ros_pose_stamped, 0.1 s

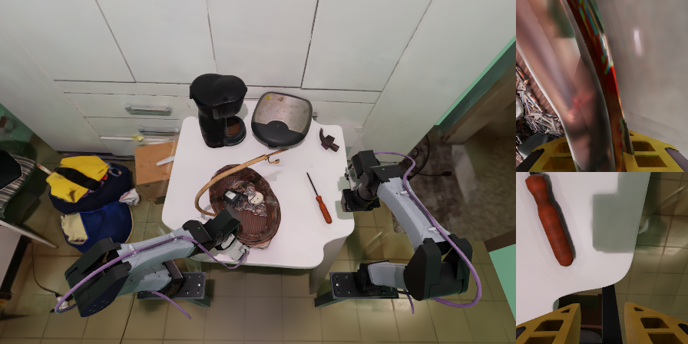R 226 -276 123, 7 1 -100, 7 -100 0, 25. L 171 129 41, 38 -25 -89, -63 63 -45, 14. Camera -119 43 972, 49 -1 -87, 0 -100 1
right_pose: {position: {x: 0.2261, y: -0.2759, z: 0.1232}, orientation: {x: -0.999, y: -0.036, z: -0.033, w: 0.004}}
right_gripper: {position: 0.0253}
left_pose: {position: {x: 0.1707, y: 0.1289, z: 0.0407}, orientation: {x: -0.380, y: 0.894, z: -0.197, w: 0.131}}
left_gripper: {position: 0.0135}

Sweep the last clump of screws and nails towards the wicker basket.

right_pose: {position: {x: 0.2261, y: -0.2759, z: 0.1232}, orientation: {x: -0.999, y: -0.036, z: -0.033, w: 0.003}}
right_gripper: {position: 0.0239}
left_pose: {position: {x: 0.1644, y: 0.1181, z: 0.0427}, orientation: {x: -0.375, y: 0.896, z: -0.215, w: 0.101}}
left_gripper: {position: 0.0000}
